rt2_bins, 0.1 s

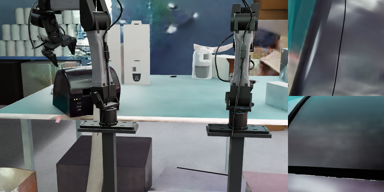R 308 -289 54, -8 3 -100, 11 -99 -4, 37. L 233 469 236, 47 -11 -88, 70 -55 45, 94. Camera -1106 -31 369, 97 11 -21, 12 -99 -1

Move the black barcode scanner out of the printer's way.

0 128 124 121 128 128 128 183 127 133 126 124 128 134 0
